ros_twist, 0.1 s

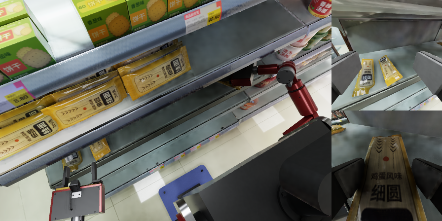R 477 -321 370, 64 59 -50, 63 -77 -10, 67. L 329 398 482, 94 -33 -10, -33 -94 -4, 78. Camera 103 194 1173, 37 -20 -91, -48 -88 0

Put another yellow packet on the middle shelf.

right_twist: {linear: {x: 0.078, y: -0.407, z: -0.076}, angular: {x: -0.42, y: -0.08, z: -0.71}}
right_gripper: {position: 0.045}
left_twist: {linear: {x: 0.000, y: 0.000, z: 0.000}, angular: {x: 0.00, y: 0.00, z: 0.00}}
left_gripper: {position: 0.078}
